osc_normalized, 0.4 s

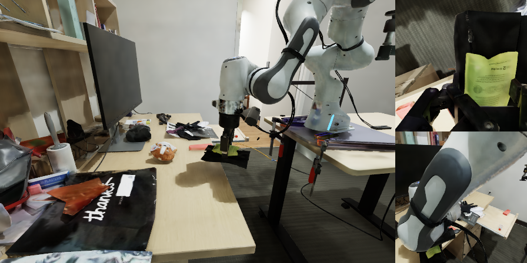R 541 186 70, -1 -4 -100, 47 88 -4, 66. Camera 740 813 397, -12 -93 -35, -99 13 0

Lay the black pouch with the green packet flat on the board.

[-0.253, -0.609, 0.104, -0.004, 0.003, -0.323, 0.40]
